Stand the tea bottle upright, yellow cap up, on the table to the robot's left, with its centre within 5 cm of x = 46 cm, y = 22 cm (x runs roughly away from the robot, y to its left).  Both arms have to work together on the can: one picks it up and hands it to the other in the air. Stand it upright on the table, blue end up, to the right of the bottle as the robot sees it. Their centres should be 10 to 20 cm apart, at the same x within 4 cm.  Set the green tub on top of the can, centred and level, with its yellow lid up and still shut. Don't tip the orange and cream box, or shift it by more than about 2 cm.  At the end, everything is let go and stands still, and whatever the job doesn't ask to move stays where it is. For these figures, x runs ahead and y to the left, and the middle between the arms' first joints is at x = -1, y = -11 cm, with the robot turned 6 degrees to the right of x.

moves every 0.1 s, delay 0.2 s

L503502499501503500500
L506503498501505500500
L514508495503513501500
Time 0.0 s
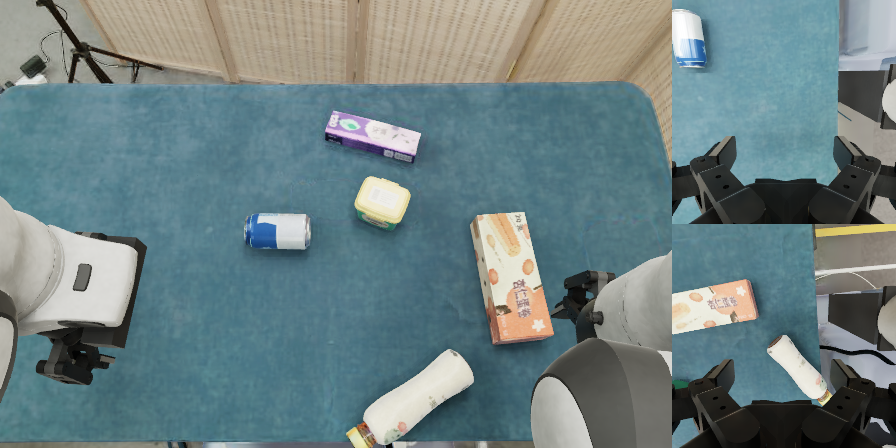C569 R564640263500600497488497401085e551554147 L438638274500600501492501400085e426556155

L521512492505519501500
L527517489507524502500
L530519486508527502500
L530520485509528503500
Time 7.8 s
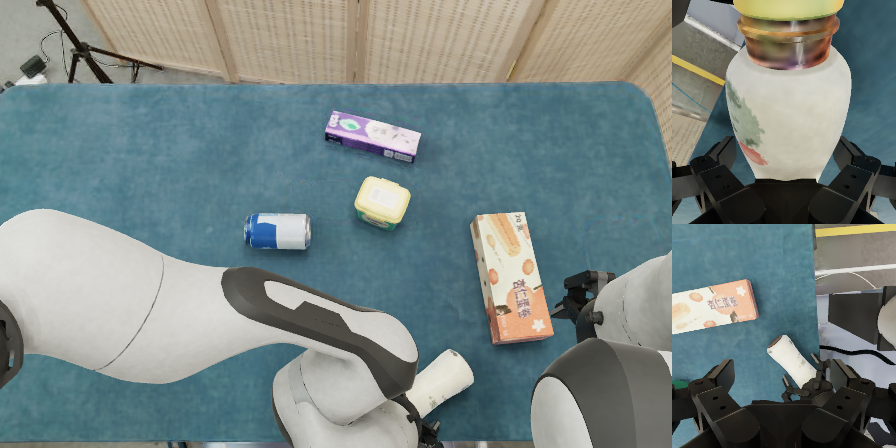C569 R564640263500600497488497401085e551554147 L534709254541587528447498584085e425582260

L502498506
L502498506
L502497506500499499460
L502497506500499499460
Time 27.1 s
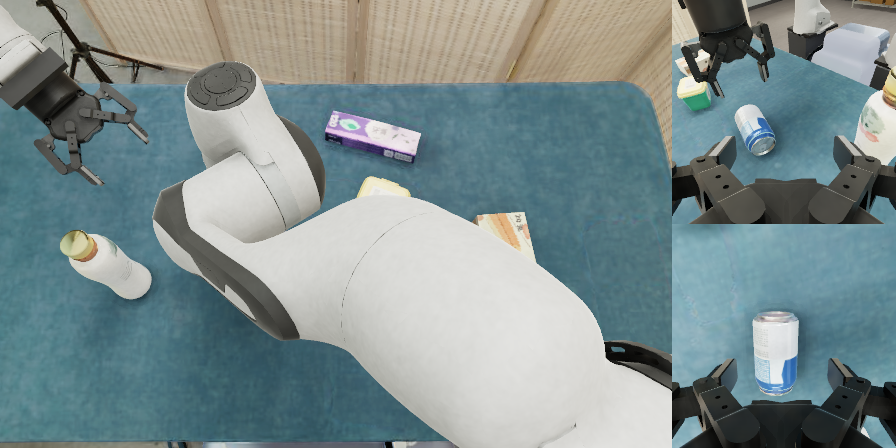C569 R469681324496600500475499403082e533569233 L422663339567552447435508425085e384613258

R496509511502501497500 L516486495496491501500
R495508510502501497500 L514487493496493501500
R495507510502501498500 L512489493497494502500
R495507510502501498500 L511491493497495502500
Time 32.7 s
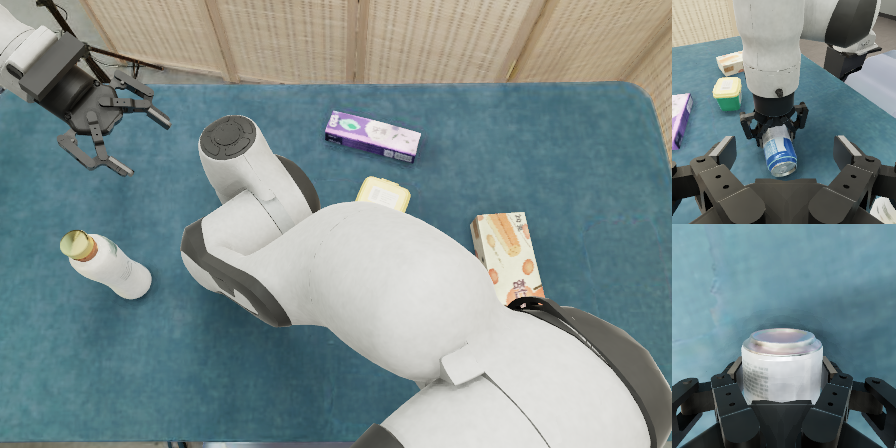C569 R469707327500600501475501403061e527583243 L433657340576550458452500413085e377606250

R501504498
R501504498
R501504498
R501504498
R500497497500501502490
R499490497501502504490
R496475495503504508490
R494460494504507513490
R495454492504507514490
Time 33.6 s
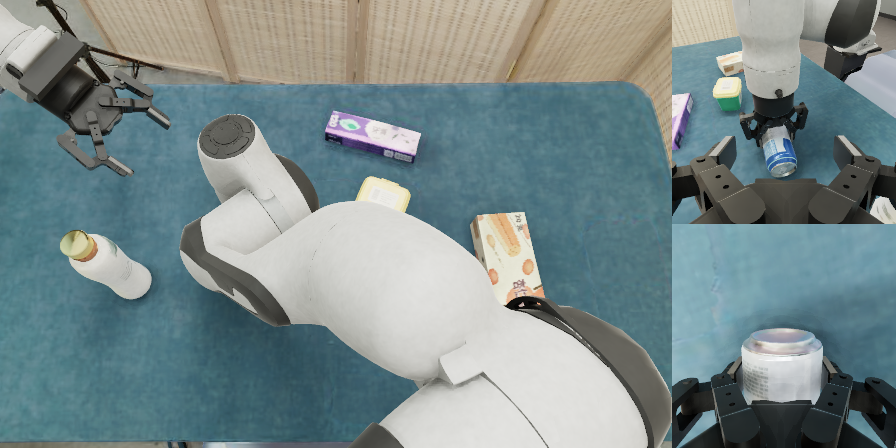C569 R468707327499600502474501403061e527583243 L433657340576550458452500413085e377606250

R497445488505508517490 L502501499
R498441485507509519490 L504502498
R501451484506506515490 L504502498
R504458482506505514490 L511507494
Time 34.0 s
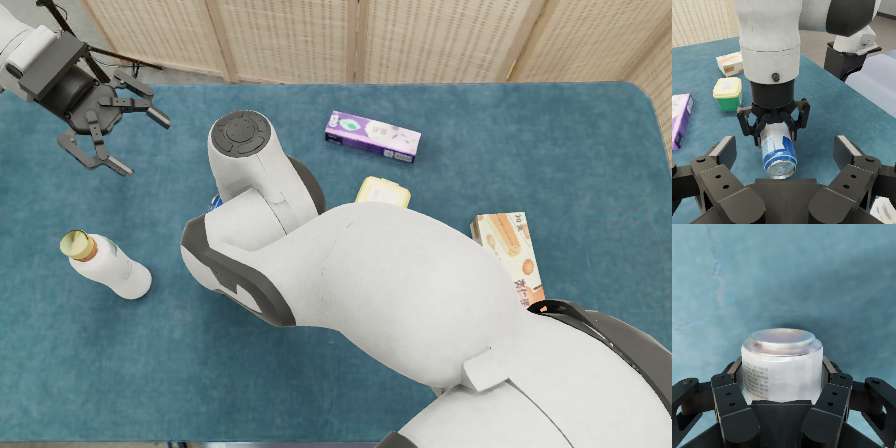C569 R464701329487599507466502406061e530579241 L433657340576550458452501413085e377606250

R505464482505504513490 L516511491
R504467483505504513490 L520514489
R505471485505503511490 L518513490
R506471487506503510490 L514512491
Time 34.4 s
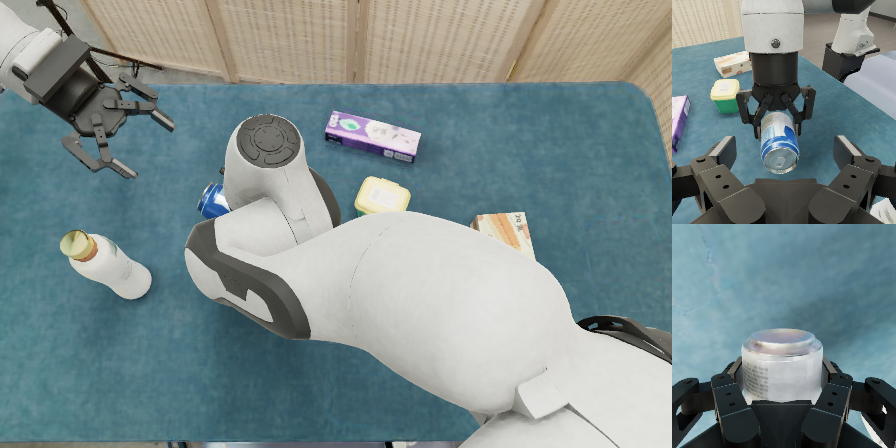C569 R462692327474596513459501409061e534573238 L435658339576549457450500413085e377606250

R505471488506503510490 L510510492
R505471488506503509490 L508508493
R506471488505502508490 L507507493
R507473489505502507490 L507507494
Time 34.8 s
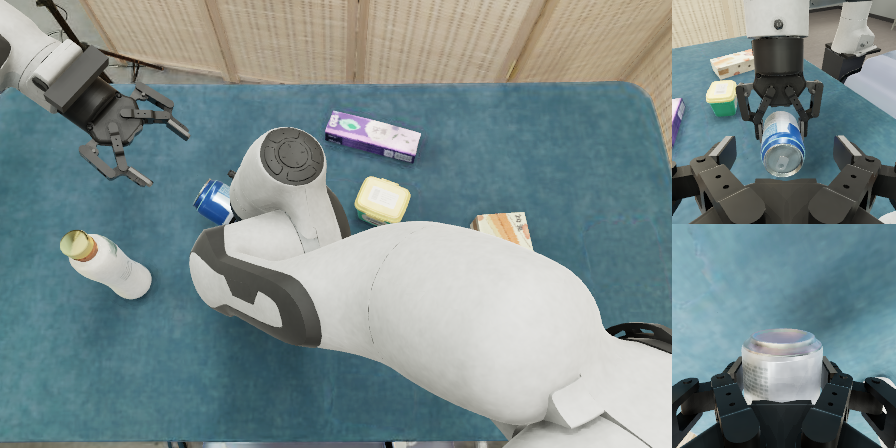C569 R461689326466592517454500411061e538571236 L440661337575549456450500414085e376606250

R507473489505502507490 L505506495
R507474490506502507490 L504505496
R508477490505501505490 L502504497
R509480490505500502490 L501503498
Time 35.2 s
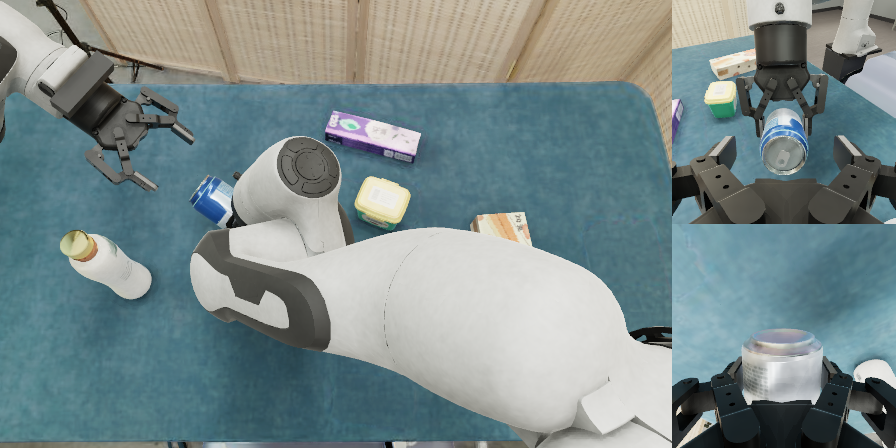C569 R460686325459589521451498413061e540569236 L441662336576549456450500414085e376606249

R510483491504499501490 L501503498
R509484491504499500490 L501503498
R509484492503499500490 L501503497
R509484493503499500490 L500502497
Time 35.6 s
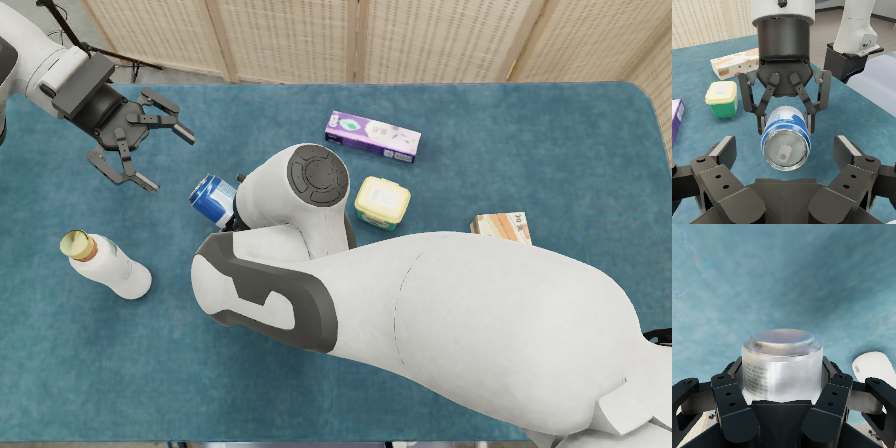C569 R460684325457587523450498414061e542568235 L442662336576549457450501413085e375606249

R509485493503499499490 L499501498
R507487494
R504492495
R501497497
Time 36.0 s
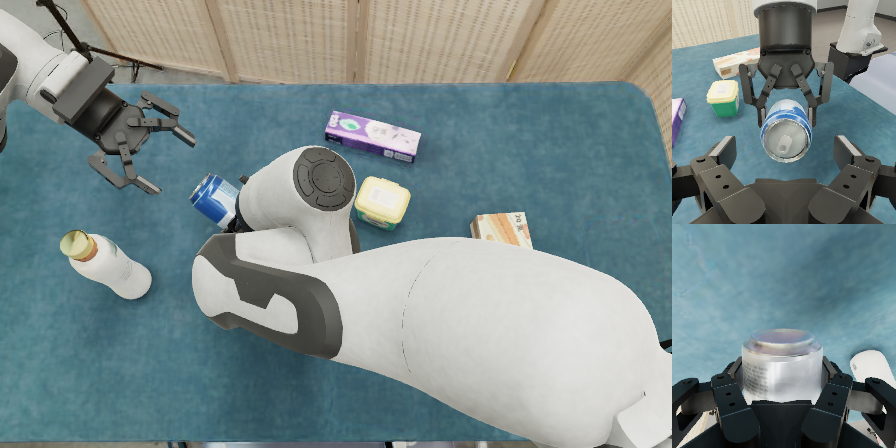C569 R462682324456587524450499413061e543567233 L442663335577549458452501412085e374606247

hold
R499503502
R498503503 L500502501
R498502504 L500502501
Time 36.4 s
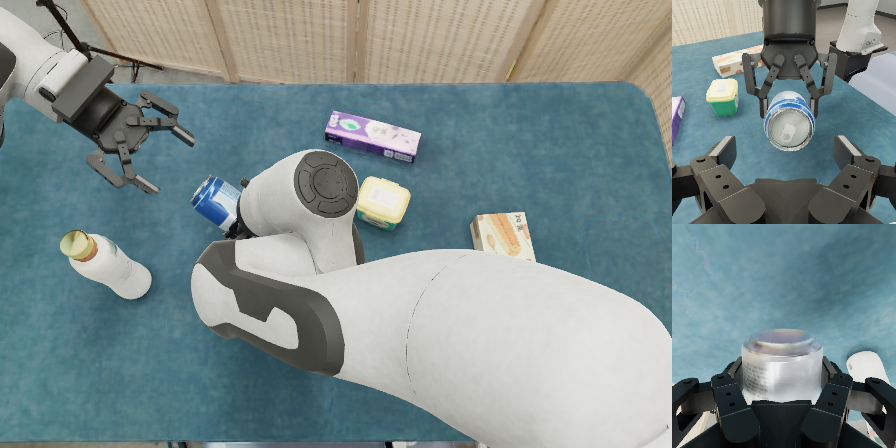C569 R463680322457587525451501413061e543564231 L442662335576550458452501412085e374604247

R498502504 L500502501
R498502504 L500502501
R498502504 L500502501
R498502504 L500502501
R498502504
R498501504
R498500503
hold
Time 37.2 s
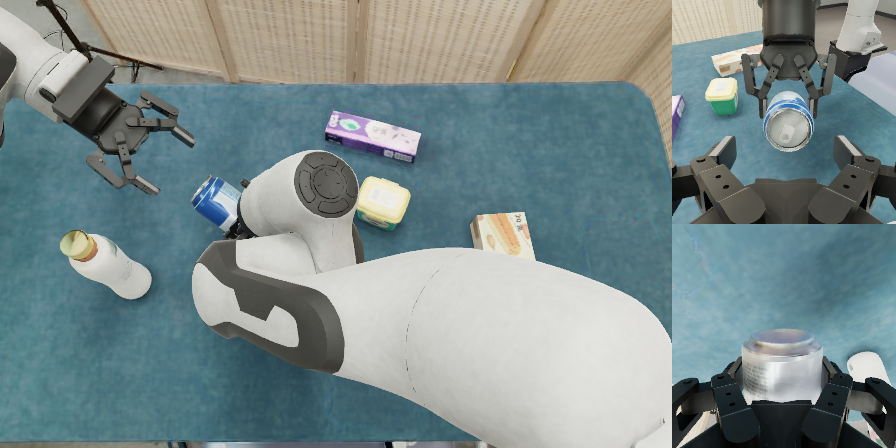C569 R463680322457587525450500413061e543565231 L441662335576550458452500412085e374604247

hold
hold
hold
hold
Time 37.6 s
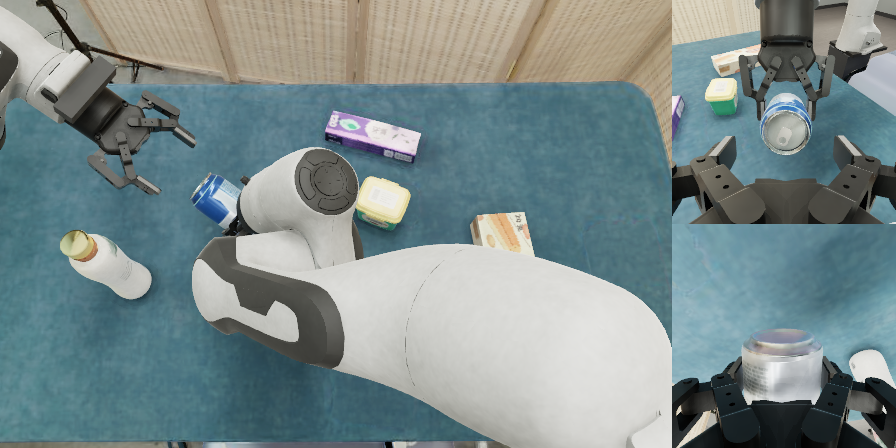C569 R462680323457587525450500413061e543565232 L442662335576550458452500412085e374604247

hold
hold
hold
hold
hold
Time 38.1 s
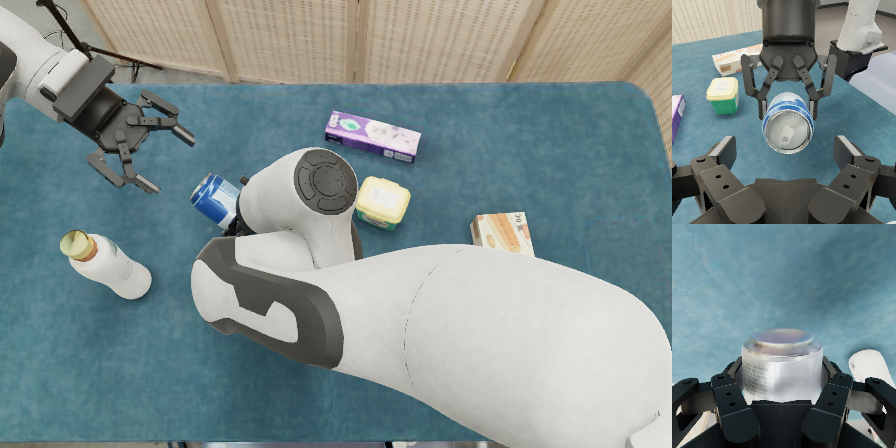C569 R462680323457587525450500413061e543565232 L441662335576550459452500412085e374605247

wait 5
L511509493
L521518487500501500500
L530526482
L537530479
L539530477
L532523479
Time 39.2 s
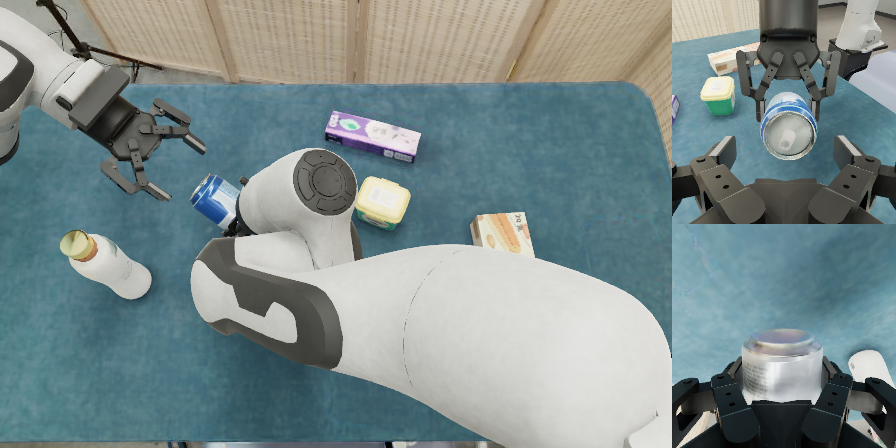C569 R462680323457587525450500413061e543565232 L446667333575550457451500413085e374605247

L524517482
L513509487
L505504491
L500501494
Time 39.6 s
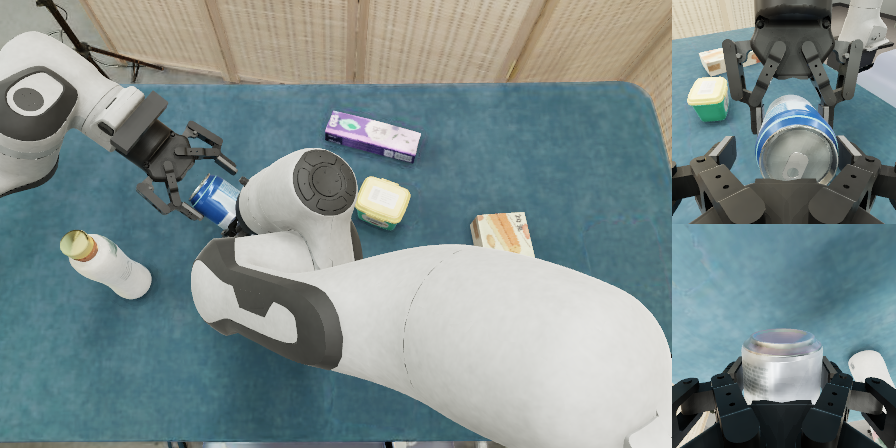C569 R462680323457587525451501413061e543565232 L456674328575550456449500414085e374606247

L498500495
L498500495501498500460
L499499495501499500460
L500498495501500500460
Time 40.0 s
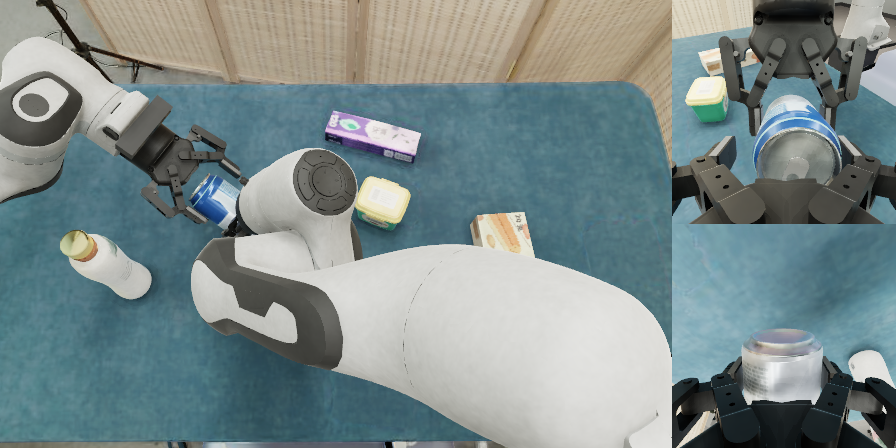C569 R462680323457587525451501413061e543565232 L457675328575550457450500413083e373606247

L501497497501500501460
L502498500501500501460
R499500498 L502498500500501501460
R499501498 L502499500500501501460
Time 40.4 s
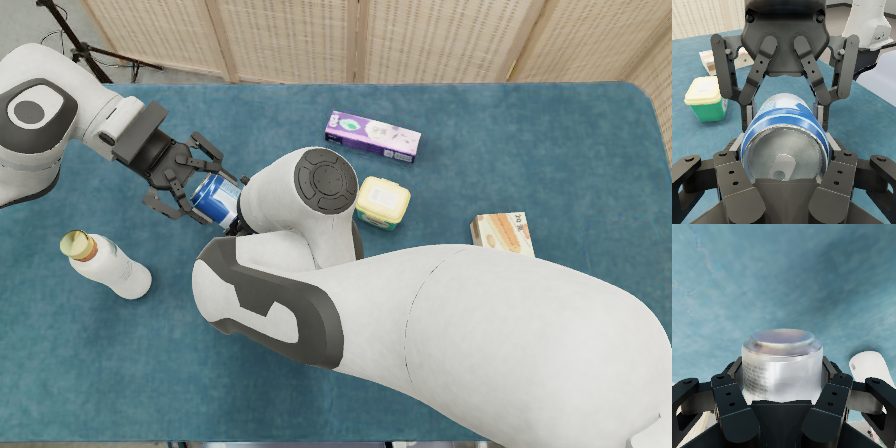C569 R462680324457587525451501413061e543565232 L456675326576549458451501413061e372606245

R499501498 L502499500500501500460
R499502497 L502500500
R499502497 L502500500
R499502497 L502500500
R499502498 L502500500
R499502498499500501524 L502500500
R499502498499500501524
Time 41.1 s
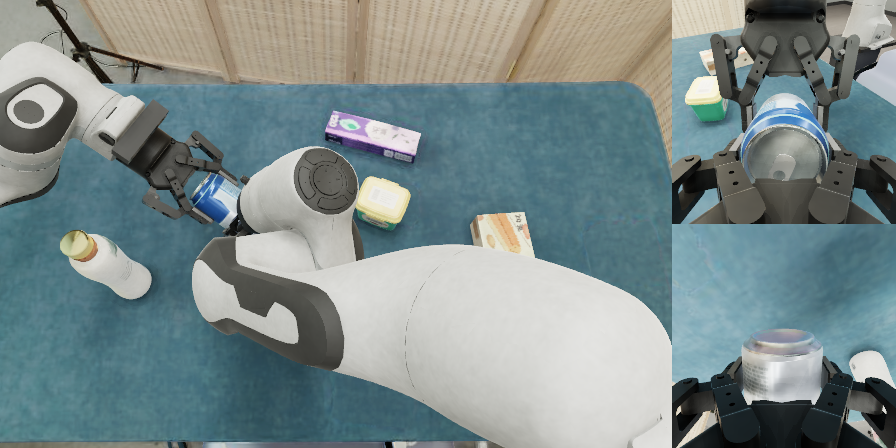C569 R463680324457587525451501413061e543565231 L456675326576550458451501413061e372605245

R498501498499500501524
R500502499500500501517
R504502501500501500509 L496499502
R505503503 L493499502
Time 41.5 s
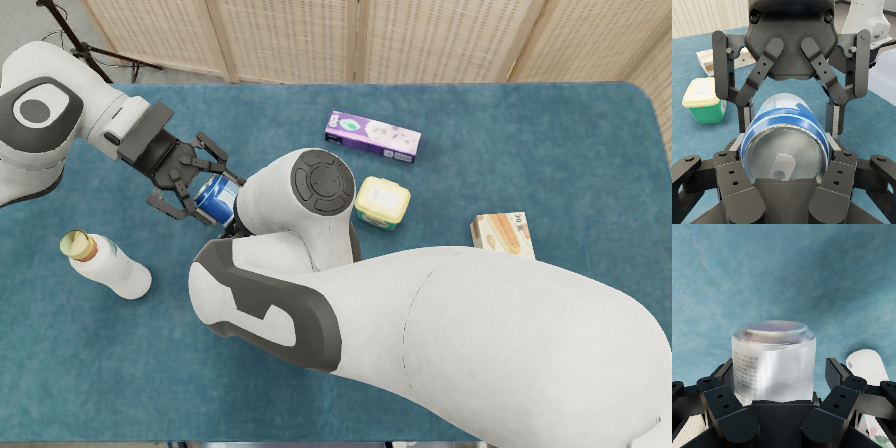C569 R461680323457587525451501413080e543565231 L458675326575550457450501414061e372605246

R506503503 L493499503
R505502503 L494498502
R503502502 L496498501
R501501502 L498498499
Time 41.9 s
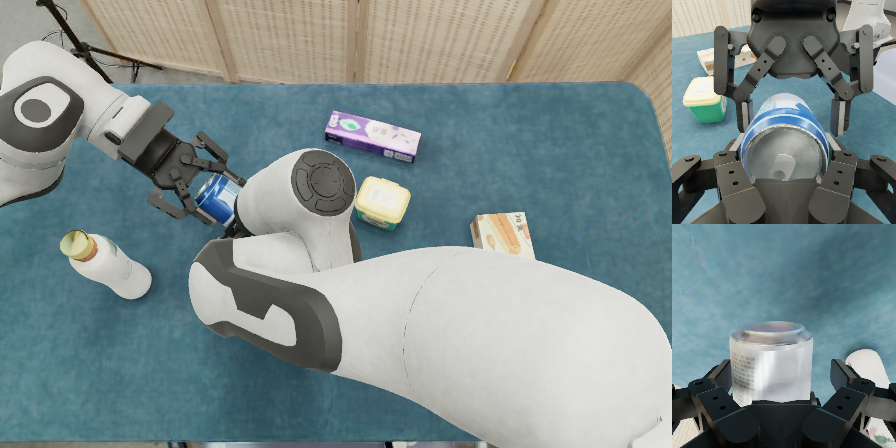C569 R462680323457587525451500413085e543565231 L457675327575550457450500413061e373605246

L500498498
L501498498
R502494499 L501497499
R506487497 L499496499
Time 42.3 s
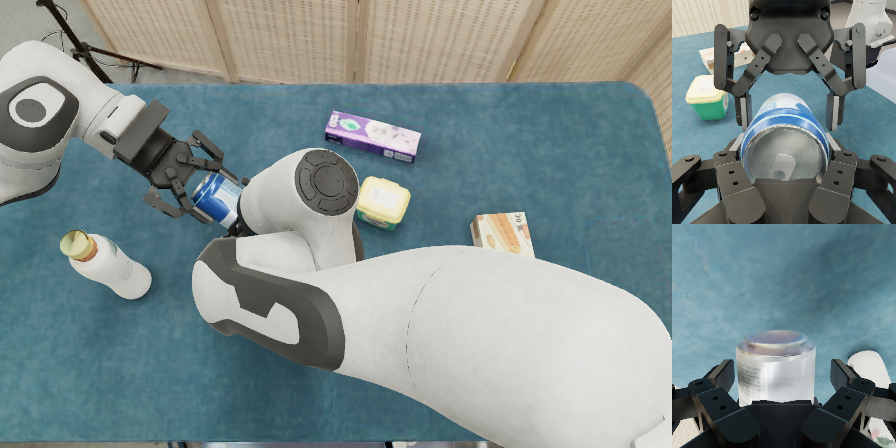C569 R462680323457587525450500413085e543565231 L456675327575551458451501413061e372605245

R516476495500499499500 L494494502500500501490
R526466493499498498500 L489491503502501503490
R528466491499498497500 L487490504502501503490
R537474496498496493500 L488492500505502507490
R543485499496495490500 L490495496507503510490
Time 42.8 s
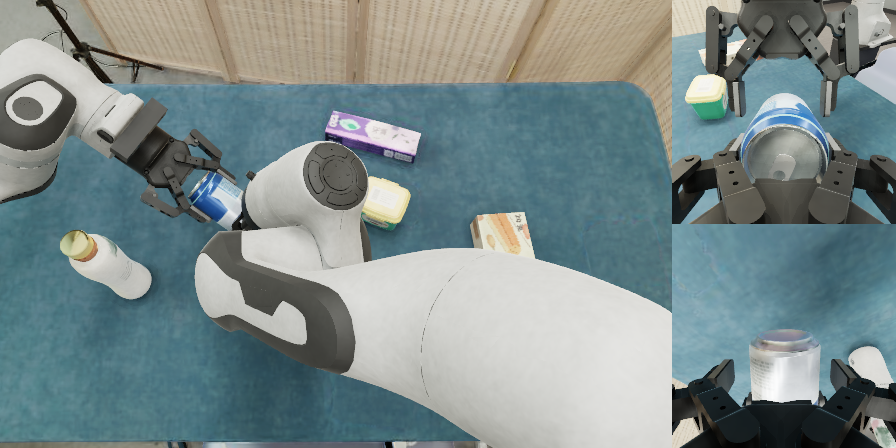C569 R466675323457587525449500414085e545562228 L455674327575551458451501413061e372605245

R546494502495495489500 L492498492509504512490
R549501508495494487500 L495501487510504514490
R549503513495494487500 L497504486511503515490
R548504516494494487500 L499506485512503515490e499472480
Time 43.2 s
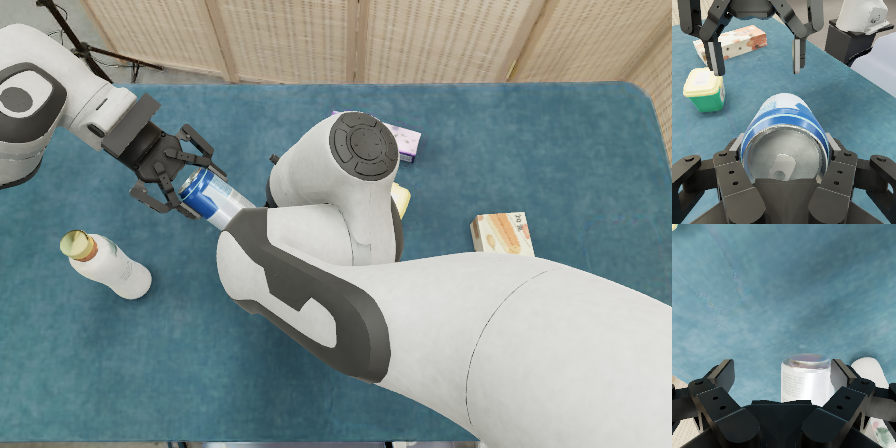C569 R477671324463591521451500413085e547558223 L452672327570558459448502415061e373600244

R536502514495495490500 L499506488510502512490e499478483
R535502516495495490500 L499506488510502512490
R535504517495495489500 L499507489510501513490
R540506520494495488500 L499507488511501514490
